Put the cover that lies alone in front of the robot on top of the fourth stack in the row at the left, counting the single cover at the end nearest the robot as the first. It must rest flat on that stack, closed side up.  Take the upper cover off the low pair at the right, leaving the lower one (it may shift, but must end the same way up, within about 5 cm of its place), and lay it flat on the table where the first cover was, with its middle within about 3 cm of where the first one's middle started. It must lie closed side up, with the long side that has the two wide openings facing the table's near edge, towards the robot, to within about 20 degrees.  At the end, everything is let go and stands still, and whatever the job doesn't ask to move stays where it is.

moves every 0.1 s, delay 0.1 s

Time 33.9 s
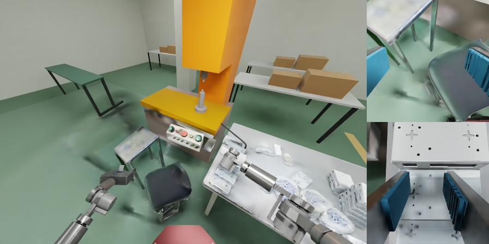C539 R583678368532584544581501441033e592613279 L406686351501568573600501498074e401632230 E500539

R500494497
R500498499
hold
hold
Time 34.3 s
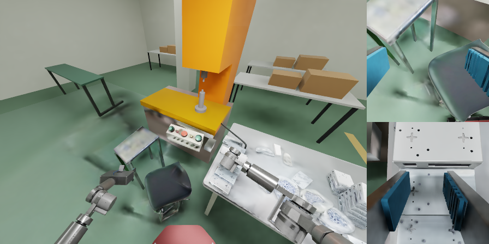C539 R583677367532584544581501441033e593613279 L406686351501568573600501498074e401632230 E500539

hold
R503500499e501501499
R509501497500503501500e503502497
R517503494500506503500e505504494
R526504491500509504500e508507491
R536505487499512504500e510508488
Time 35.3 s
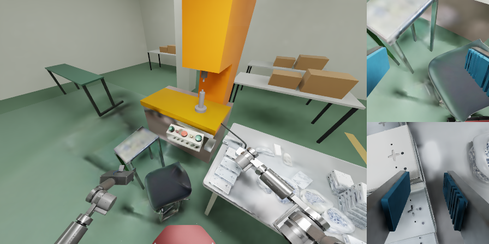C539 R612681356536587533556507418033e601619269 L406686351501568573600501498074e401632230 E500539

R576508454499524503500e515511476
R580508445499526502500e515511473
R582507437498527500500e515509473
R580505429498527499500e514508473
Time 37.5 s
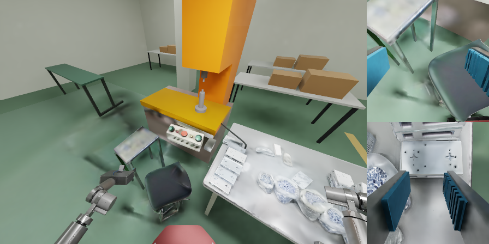C539 R696686266548584474453500412033e616627239 L406686351501568573600501498074e401632230 E500539

R510541504e504498507
R507543502e504498507
R503540500e503498506
R500532500501499500500e502498504
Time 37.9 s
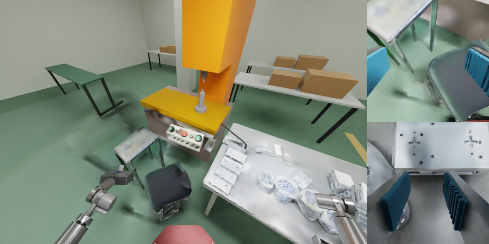C539 R699704267548584474453500412033e618626241 L406686351501568573600501498074e401632230 E500539

R499520500e501499502
R499508500e501499502
hold
hold
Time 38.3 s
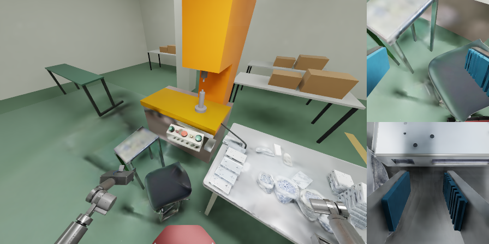C539 R698709266548584475453500412033e618626242 L406686351501568573600501498074e401632230 E500539

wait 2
R502500499
R503501499
R504501500
R503501500
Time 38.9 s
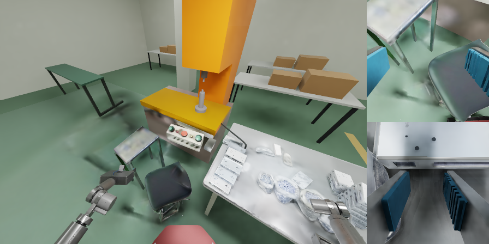C539 R699709266548584475453501411033e619626243 L406686351501568573600501498074e401632230 E500539

R502501500
R502502499
R502501499
R502501499
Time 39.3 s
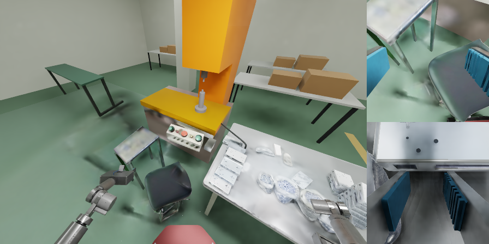C539 R700710266549584475453501411033e620625243 L406686351501568573600501498074e401632230 E500539

R503502499
R502501499
R502500499
R502501498
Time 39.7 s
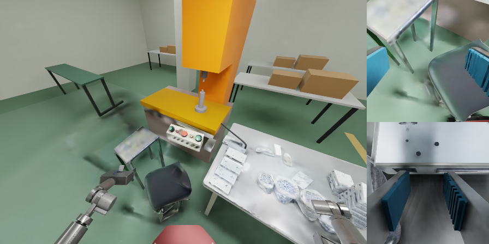C539 R701710266549584475454501411033e620625243 L406686351501568573600501498074e401632230 E500539

R501501499
hold
hold
hold
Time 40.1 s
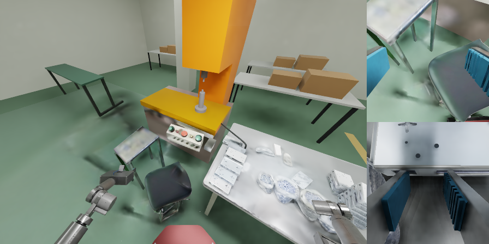C539 R702711266549584475454501411033e621625243 L406686351501568573600501498074e401632230 E500539

R501501499
R502502498
R502501498
R502501499
R502500499
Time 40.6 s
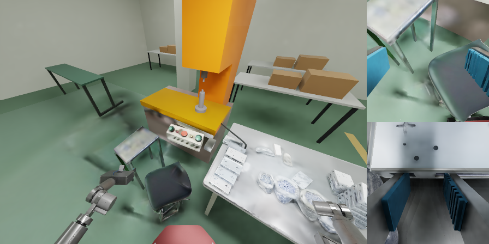C539 R702711265549584475454501411033e621624243 L406686351501568573600501498074e401632230 E500539

hold
R501500500500500501467
R500500500500500501467
R500500500500500500482
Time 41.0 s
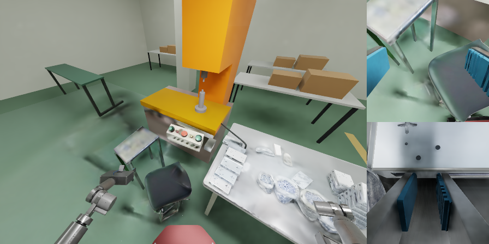C539 R703711265548584475453501412019e621624243 L406686351501568573600501498074e401632230 E500539

R500500500500500500482
R500500500500500500482
R500498500
R500496500
R497493499
R494490499
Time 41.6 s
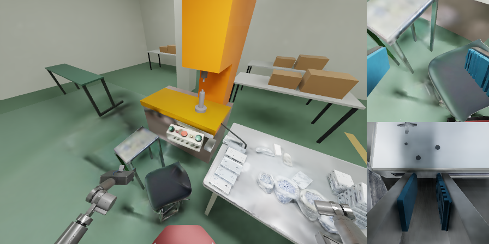C539 R702710265548584476453501412019e621625242 L406686351501568573600501498074e401632230 E500539

R493490498
R492491498
R492490499
R492490499
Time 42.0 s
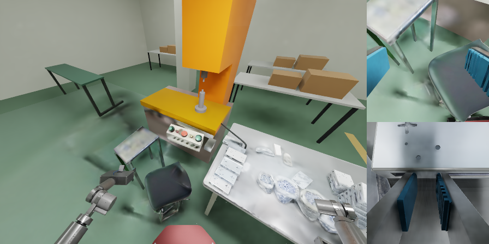C539 R699705265548584476453501412019e618626239 L406686351501568573600501498074e401632230 E500539

R493491498
R493491498
R492490499
R492490499
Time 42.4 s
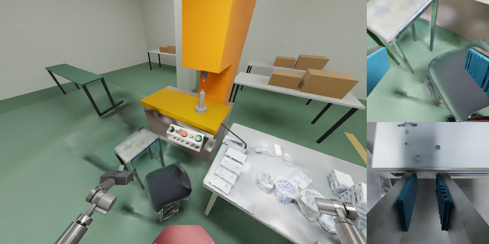C539 R696701264548584476453501412019e616628237 L406686351501568573600501498074e401632230 E500539

R492490498
R493490498
R493490499
R492491499
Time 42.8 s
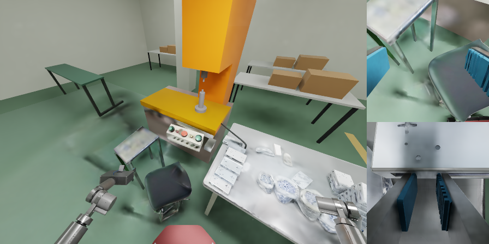C539 R693697263548584476453501412019e613629235 L406686351501568573600501498074e401632230 E500539

R492491499
R493490498
R493490498
R493490499
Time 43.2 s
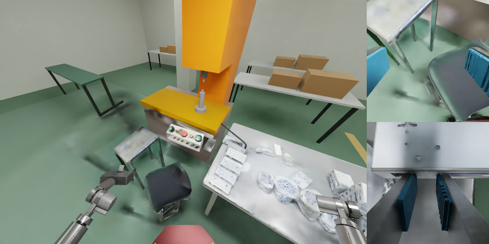C539 R690693263548584476453501412019e611629234 L406686351501568573600501498074e401632230 E500539

R496494500
hold
hold
hold
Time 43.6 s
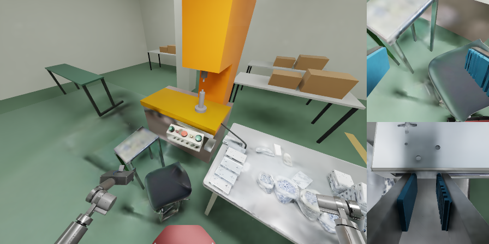C539 R689691263548584476453501412019e610629232 L406686351501568573600501498074e401632230 E500539

R501500500499498500490e500500497
R502502501499491499490e498500488
R502504503498483497490e494501475
R498506505496475496490e492499464
R490507508496468497490e490496455
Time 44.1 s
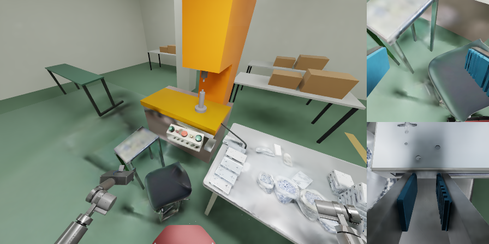C539 R690692264556581485475499403019e609629223 L406686351501568573600501498074e401632230 E500539

R479509509495463498490e488492448
R466512510495461499490e488487445
R452513510496460500490e487482444
R439511507497460502490e486477444
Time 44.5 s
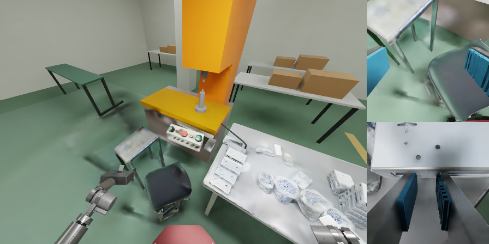C539 R676697269558580514532493405018e604624202 L406686351501568573600501498074e401632230 E500539

R430508502498463504490e487472448
R427505498500467505490e488470453
R430501495501471506490e489470460
R439497494501477506490e490473469
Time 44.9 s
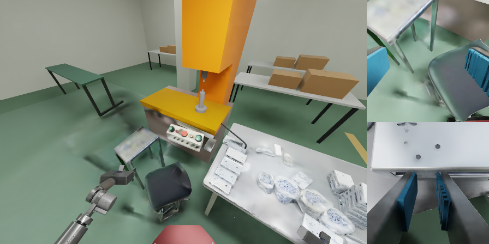C539 R647698270539583539574496433018e599614183 L406686351501568573600501498074e401632230 E500539

R453495495502484504490e493479478
R472496496501491502490e496487487
R489499497500497501490e498495495
R498500499
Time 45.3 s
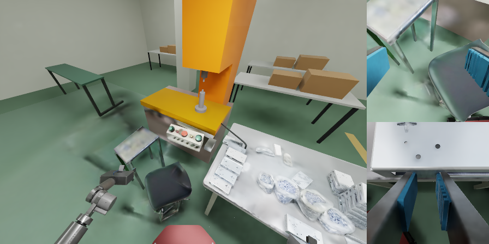C539 R634697268530584546584500445018e597607176 L406686351501568573600501498074e401632230 E500539

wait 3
R499500500
R499501500
R498506502
R497511503
R497507503
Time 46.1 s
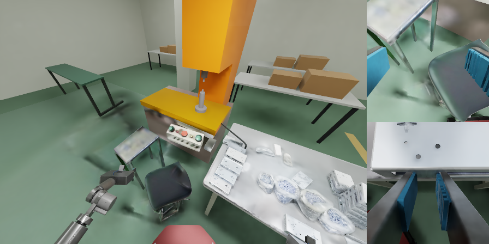C539 R633699269530584546584500445018e596608177 L406686351501568573600501498074e401632230 E500539

R498506502
R498509503
R498508502
R497507503
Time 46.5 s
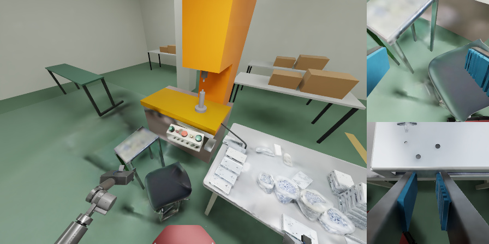C539 R632702270530584546584500445018e595610178 L406686351501568573600501498074e401632230 E500539

R497507503
R498507503
R499505502
R498505501
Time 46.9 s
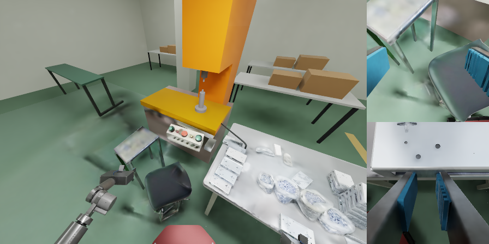C539 R632705270530584545584500445018e593612180 L406686351501568573600501498074e401632230 E500539

R498505501
R498505502
R499505502
R499504502
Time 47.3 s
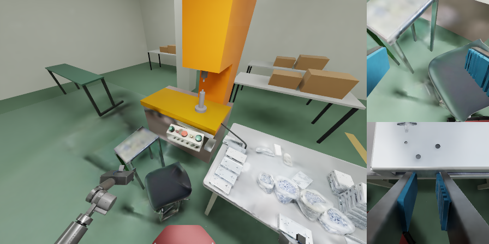C539 R631707271530584546584500445018e592613181 L406686351501568573600501498074e401632230 E500539

R499503501
R499503501
R499504501
R499504501
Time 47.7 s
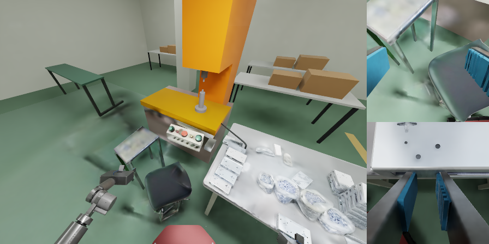C539 R631709272530584546584500445018e592614182 L406686351501568573600501498074e401632230 E500539

R499504501
R499504501
R499504501
R499503501
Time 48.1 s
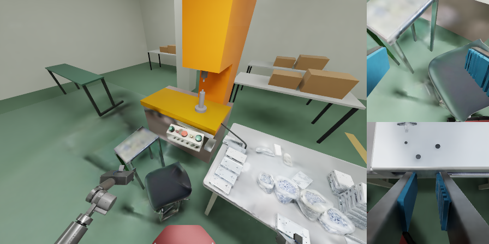C539 R630710272530584546584500445018e591614183 L406686351501568573600501498074e401632230 E500539

R499503501
R499503500
hold
hold
